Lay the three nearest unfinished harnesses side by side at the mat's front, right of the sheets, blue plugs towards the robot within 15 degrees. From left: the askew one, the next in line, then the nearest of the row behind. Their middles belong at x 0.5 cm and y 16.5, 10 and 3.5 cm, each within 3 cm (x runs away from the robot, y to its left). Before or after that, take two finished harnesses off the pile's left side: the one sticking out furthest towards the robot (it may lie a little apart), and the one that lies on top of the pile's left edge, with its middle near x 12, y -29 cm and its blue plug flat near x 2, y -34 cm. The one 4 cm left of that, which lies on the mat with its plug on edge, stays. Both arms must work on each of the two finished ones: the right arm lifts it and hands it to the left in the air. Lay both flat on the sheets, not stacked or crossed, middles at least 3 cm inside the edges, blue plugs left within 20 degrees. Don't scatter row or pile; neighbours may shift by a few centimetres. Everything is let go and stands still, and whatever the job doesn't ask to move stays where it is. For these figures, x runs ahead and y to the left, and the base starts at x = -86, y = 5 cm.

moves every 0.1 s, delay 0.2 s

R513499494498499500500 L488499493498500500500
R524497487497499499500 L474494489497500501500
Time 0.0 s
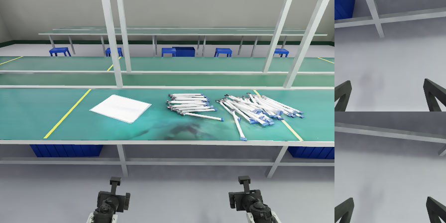C533 R591689366508563577599486501089e584656215 L445690365493563577599513498089e452656213 E500533

R537494483496499498500 L465493485496500502500
R540497480495499498500 L462493484496500502500
R534498480495498499500 L465492485496501502500
R521498488498499499500 L479493491
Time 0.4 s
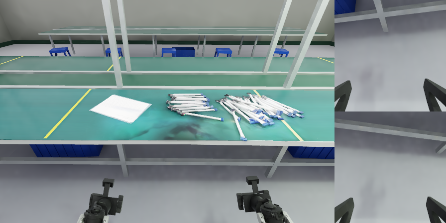C533 R602687362507566574599485503089e590655214 L434689360492567573599515498089e447655211 E500533

R520497487497498499500 L478492491498501501500
R525495484495497500500 L474490487497502500500
R531493480494497499500 L469489484495502500500
R531494486496499497500 L470490488497501501500
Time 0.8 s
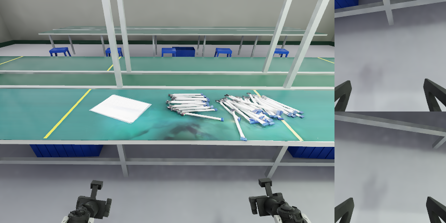C533 R610685357504570571599487508089e600653210 L426688354494571570599514494089e438653208 E500533

R525492486496498499500 L474485490497502501500
R522489483494496501500 L476482487495503500500
R526487479493496500500 L473481484494504500500
R527489485495498498500 L474484489497503501500
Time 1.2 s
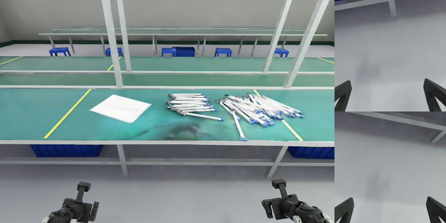C533 R620682351501575566598488512089e611649208 L416685348496577564599513490089e427649205 E500533

R530479485493496498492e590447493 L469475487494504502492
R532470480489492499492e624412496 L467466482490507500492
R538456474484488497492e650374503 L462452477485512502492e351378504
R555438472481486493500e663340514 L444433475482514506500e338344514
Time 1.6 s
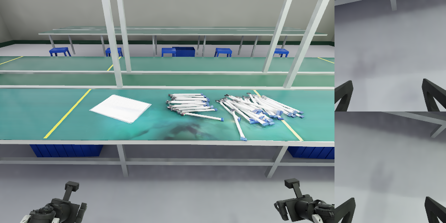C533 R627677347498578562598489516081e625642206 L410680344500579561598511486081e414642203 E500533

R550441476482487493493e648345517 L448436478483513506493e353350517
R540448478483488494495e632352519 L459444480484512505495e368356519
R537435477479485492500e632327531 L462430480480515507500e368332531
R532441478480486492500e618334532 L467436482481513507500e382339532
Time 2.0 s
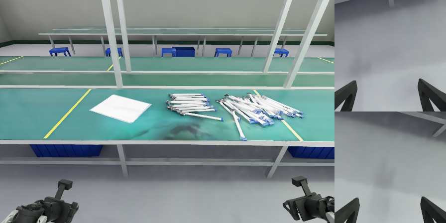C533 R635670345497581559597488521073e643630205 L401674342500582557597512482072e396630203 E500533

R534424479476484490500e616307545 L466419482478516509500e383313544
R528431481478485490495e602315546 L471426484479515509495e397321545
R523438483480487491495e589325546 L477434486481513508495e410330545
R516426485475484488500e582302563 L484421488477516510500e416309560
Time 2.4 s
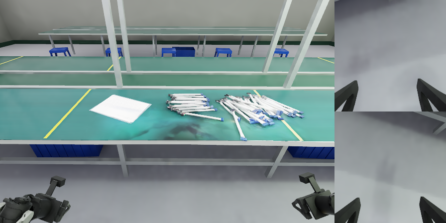C533 R640662343496585553595487528069e659612208 L395666340502586551596513475069e380612205 E500533

R511433487477485489500e570315562 L488428490479515510500e429320559
R507419489473483486500e559294576 L493414492475517512500e438300574
R505426491476484487500e549306573 L497422494477516511495e449312571
R502434492478486488500e539318571 L499429495480514510495e459323569
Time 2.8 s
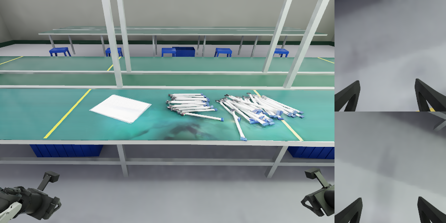C533 R643655341496589546593486534068e670594212 L392659338502590544594514468066e369594209 E500533

R493425494474484485500e525299588 L505419498476516514500e472304585
R493433495476486486500e516311584 L505426498479514513500e481315580
R485424498473483482500e500296599 L513417500475517516500e496300594
R483432498475485484491e492309595 L515425501477515515495e504313590
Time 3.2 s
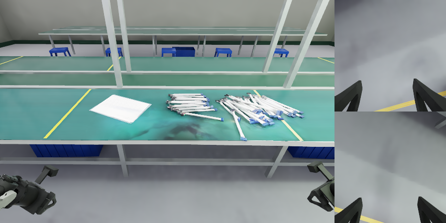C533 R644648341497592539590486540068e676577218 L392652337501593538591514462063e362578215 E500533

R468427503473482481491e473300611 L529421505474518517495e521304606
R467434503475483483495e467313606 L530429505477516516500e528317602
R467442503477485484500e461326601 L531438505479515514500e533329596
R454438507475482482500e443320614 L544431510477518517500e552323610
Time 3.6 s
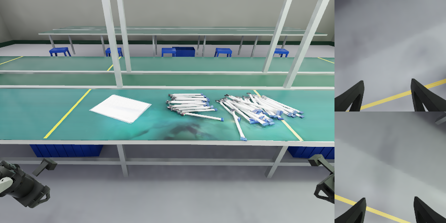C533 R644639341502595531587483547058e678555227 L390643337496596529588517456058e360555224 E500533

R456445506477483484495e438332608 L543439509479516515494e556335604
R444448510477481484495e426338612 L554441513479519515494e568340609
R447455509480483486500e424350605 L552449512481517513500e570352602
R437457512480481486500e413356609 L562451515481519513500e581357605
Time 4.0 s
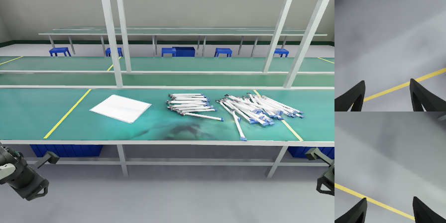C533 R642633341505597524583483553054e676538236 L392636338493597522585518450052e361539233 E500533

R442463511482482488500e412368601 L558458514483517511500e582369598
R433465514482480488500e402374602 L566459517483519511500e592375600
R439470512484482489495e403385594 L562465515485517510495e591386591
R431475515485480491495e398394594 L570469518486520508495e597394591
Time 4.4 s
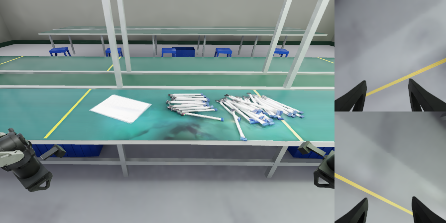C533 R637627343508598518578483560054e670521247 L397630339489598516580518443052e367521244 E500533

R438480513487482492500e400404585 L564474515488518507500e595405582
R431483514487480494500e397414583 L570477517488520505500e598413581
R425485516487477495500e396423581 L577480519488523503500e601422579
R434489514489480496500e403434571 L568484517490520503500e594432569
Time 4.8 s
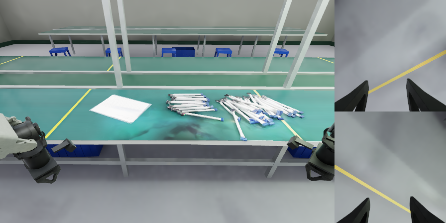C533 R627622345510599512571485569049e657504260 L406624342487599510574516434047e380505257 E500533

R442493511490482497500e410444562 L560488514491518502500e587442560
R444494510491481498500e416452554 L565490514492519501500e584451556
R446496508491479499500e425461547 L570492513492521500500e579461551
R448497506492477499500e434470540 L573494512492522499500e573470547
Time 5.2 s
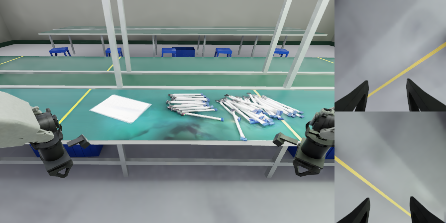C533 R617620347509599508563488577049e644494269 L415622345487599507566514427047e392494268 E500533

R459499504494481499500e449479530 L561497509494518499500e560478537
R473498500495483499495e466485517 L559498506495517499494e550484530
R488497498497485500495 L555499503496515499494e539490523
R498497496499487501500 L547500501498512499500
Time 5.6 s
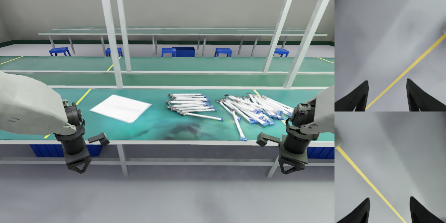C533 R603618348509600501544495590047e630486277 L433620348489599502552508415044e408487278 E500533

R503499496500493500500 L526500499499507499500
R502497495500492501500 L524501497499506499500
R504496493500489501500 L534500498499508498500
R507494492500488501500 L543500498499510498500
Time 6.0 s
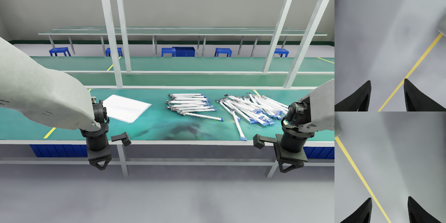C533 R603617347507600502530496595044e627483278 L446620350490599502542506410041e419485284 E500533

R504496495500492501500 L530500498500508499500
R504496496500492501500 L527500497500507499500
R505496494500489501500 L533500497499508499500e520497508
R506495492500488501500e509497488 L540500497499510498500e524498510
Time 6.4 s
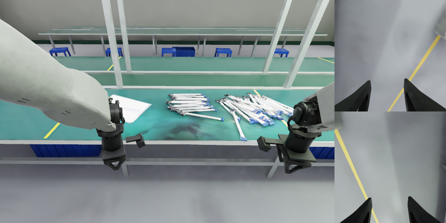C533 R605615345506600503513497599044e628481274 L460620350492600503532505405041e426485288 E500533

R503496495500492501500e508499491 L531499498499508499500
R503496495500492502500 L529499498499507499500
R504496493499489502500 L532500498499508499500
R506494492499488502500 L539500498499510499500
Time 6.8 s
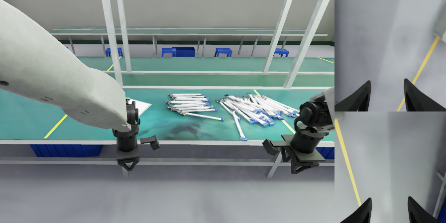C533 R607613342505600503498497600044e629479271 L473620349493600502523504403041e433484291 E500533

R504496495500493501500 L530499499500508499500
R504497495500493501500 L529499499500507499500
R504496493500489501500 L532499499499508499500
R505495491499487502500 L538499498499509498500
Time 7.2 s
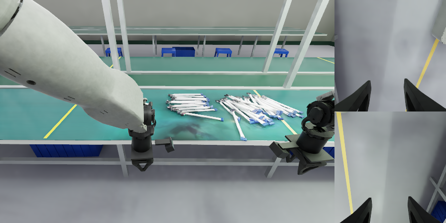C533 R608610340504600503484498599044e630477267 L485620350494600503513503401041e440485294 E500533

R503496495499492501500 L531499498500508499500
R504497495500493501500 L528500497499507499500e524497504
R505496493500489501500e510501489 L532500499499508499500e528498504
R505494492499488502500e512501487 L539499499500510499500
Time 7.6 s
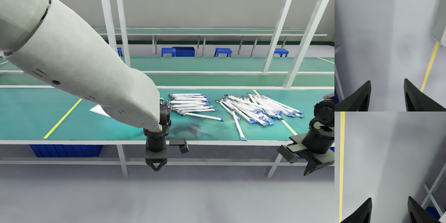C533 R610609339503600502472499596044e632476264 L495620350496600503504503400041e446485296 E500533

R503496495499493502500 L531499497499508499500
R504498495500493501500 L528499497499507499500
R504497493499489501500 L532499499499508499500
R504495492499488502500 L539499498499509499500e528502504
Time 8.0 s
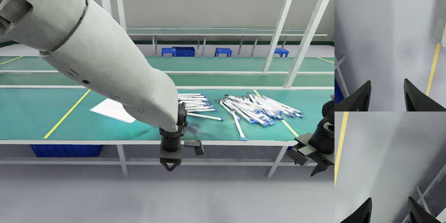C533 R612606336502600501457500590044e634476260 L509619350497600502494502400041e457485298 E500533

R503497496500493501500 L530500497500508499500e524500502
R502498496500495501500 L528500496499508500500
R502499495499494501500 L529498498499507499500
R502499495499495501500 L529499500500507499500
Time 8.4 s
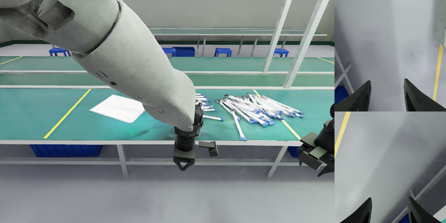C533 R613605334501600501446500584044e635475258 L521619349498600501484501401041e465486299 E500533

R502499497500496501500 L526499497499507499500
R501500497500497501500e507503495 L518500497499505499500
R500501498 L513500498500503500500
R499502498 L513499498500503500500
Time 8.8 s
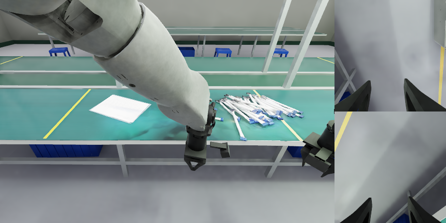C533 R614604333501600501442500581044e636475257 L529619350499600502478501402041e469488300 E500533

R499502498 L512499498499504499500e502504503
L511499497499504499500e500504503
L510499497
L509499498499502500500
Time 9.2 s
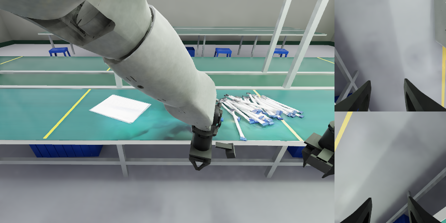C533 R614604333501600500442500581044e637476256 L532619350499600502475501403041e471489301 E500533

L510498499500503500500
L510499498500503500500
L507499496
L503499497
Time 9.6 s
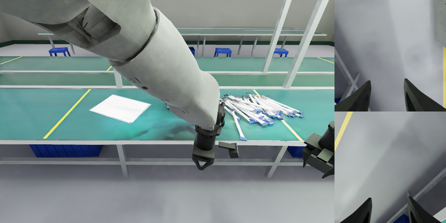C533 R614604333501600500442500581044e637476256 L535619350499600502473501404041e472490301 E500533

L502499498
L502499498
L502499498
L502499498
hold
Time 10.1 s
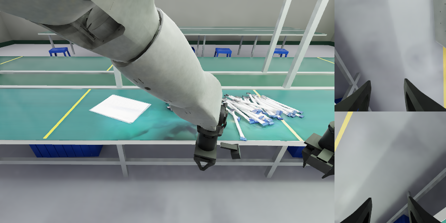C533 R614604333500600500442500581044e637476256 L535619350499600501473501404041e473490301 E500533

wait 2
B505499500
B510498500
B514496500
B518495500
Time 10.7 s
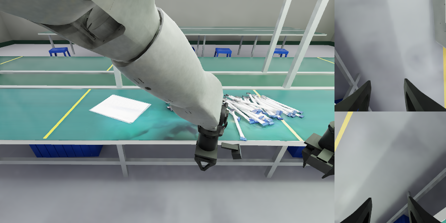C533 R614604333500600500442500581044e637476258 L536619350499600501472501404041e473490303 E500533

B519495500
B519495500
B519495500
B519495500
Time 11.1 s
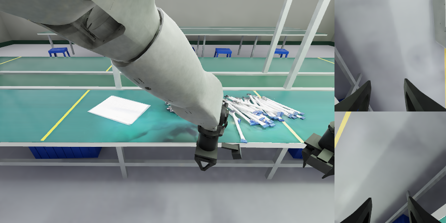C533 R612605332500600500442500582044e635477256 L534620350499600501472501404041e471491302 E500533

B519495500
B519495500
B519495500
B519495500
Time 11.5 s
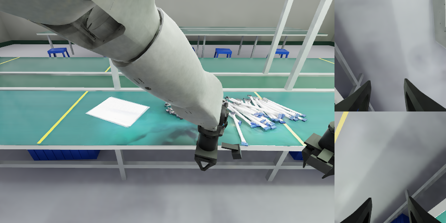C532 R609603331500600500442500581044e632475254 L531618348499600501472501404041e469489300 E500533

B519495500
B519495500
B519495500
B520495500
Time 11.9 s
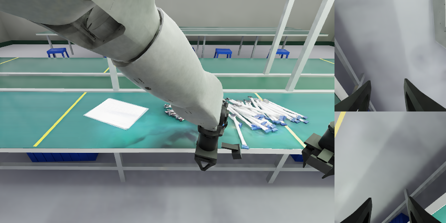C532 R606602332500600500442500581044e629473255 L528617349499600501472501404041e465487301 E500533

B520495500
B520495500
B519495500
B519495500
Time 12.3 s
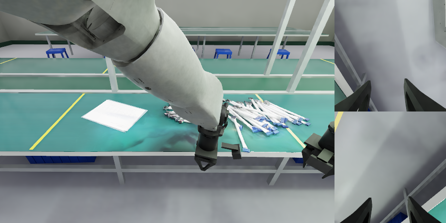C533 R609605331500600500443500582044e632477254 L532620349499600501471501404041e468491302 E500533

B519495500
B519494500
B519494500
B519495500
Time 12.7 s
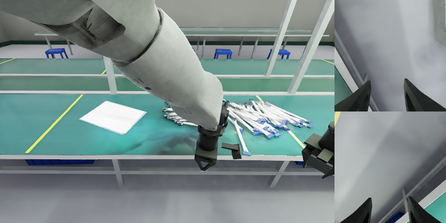C532 R611603331500600500443500582044e633475255 L533618349499600501471501404041e470489301 E500533

B519495500
B519495500
B519495500
B519495500
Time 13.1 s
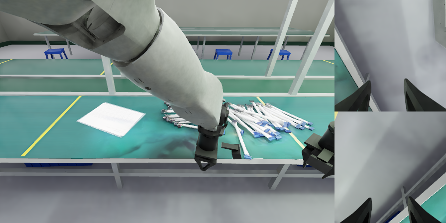C533 R610602333500600500443500582044e632474256 L532617351499600501471501404041e469488303 E500533

B519495500
B519495500
B519495500
B519495500
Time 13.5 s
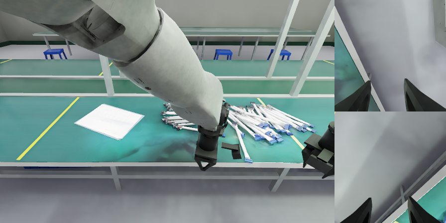C533 R606602331500600500442500582044e629473255 L528617349499600501472501404041e465487301 E500533

B519495500
B519495500
B519495500
B520495500
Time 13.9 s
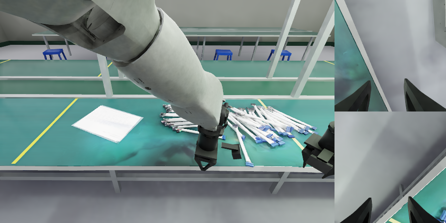C533 R610604331500600500442500582044e633475254 L532619348499600501472501404041e469489300 E500533

B520495500
B520495500
B519494500
B519494500
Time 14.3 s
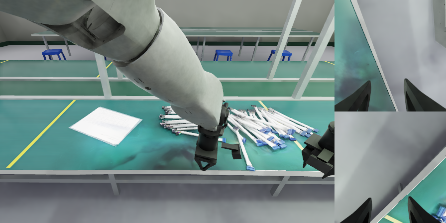C533 R609603330500600500442500582044e632475253 L531618347499600501472501404041e468489300 E500533

B519494500
B519495500
B519495500
B519495500
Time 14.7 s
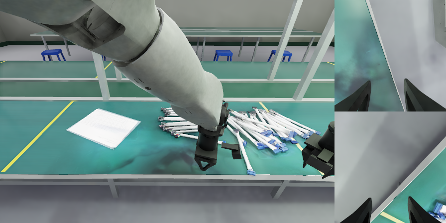C532 R609603329500600500443500582044e631475253 L531618347499600501471501404041e468488300 E500533

B519495500
B519495500
B519495500
B519495500
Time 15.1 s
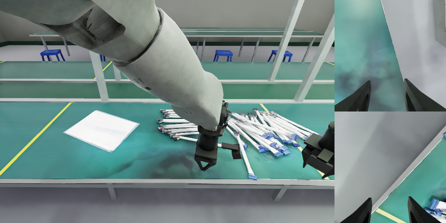C533 R612605334500600500442500581044e636476257 L535620351499600501472501404041e472490303 E500533

B519495500
B519495500
B519495500
B519495500
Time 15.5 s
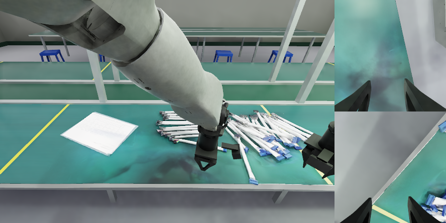C533 R609606331500600500441500581044e633478254 L531621347499600501473501404041e468491298 E500533

B519495500
B519495500
B520495500
B520495500
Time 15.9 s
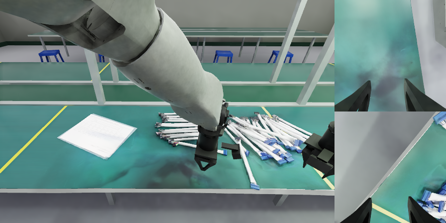C533 R608606334500600500442500581044e631477258 L530621351499600501472501404041e467491303 E500533

B520495500
B519495500
B519495500
B519495500
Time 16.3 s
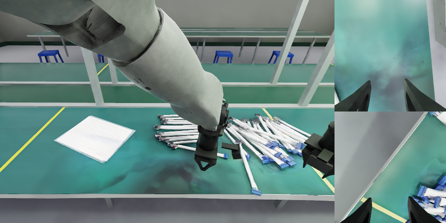C533 R606601333500600500442500582044e629472257 L528615351499600501472501404041e465486303 E500533

B519495500
B519495500
B519494500
B519494500
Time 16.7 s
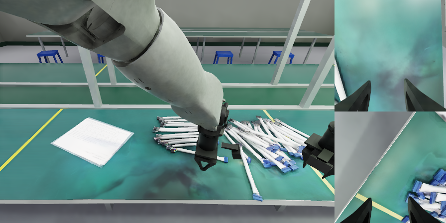C533 R610605333500600500442500581044e634476257 L532619350499600501472501404041e470490302 E500533

B519495500
B519495500
B519495500
B519495500
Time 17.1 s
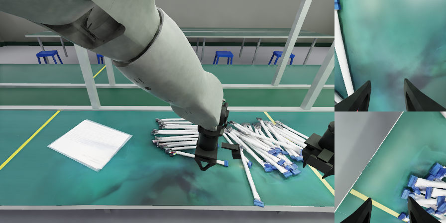C533 R610609329500600500442500581044e634481252 L532624346499600501472501404041e470495297 E500533

B519495500
B519495500
B519495500
B519495500
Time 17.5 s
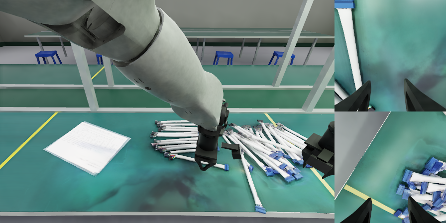C532 R612605333500600500442500581044e635476257 L534619350499600501472501404041e471490302 E500533

B519495500
B520495500
B520495500
B520495500
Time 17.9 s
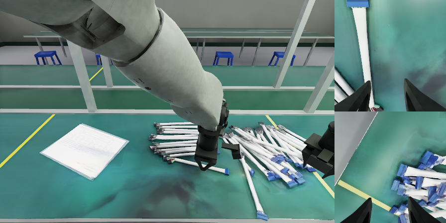C533 R609603330500600500441500581044e634475254 L531618346499600501473501404041e469489297 E500533

B519495500
B519494500
B514496500
B509497500
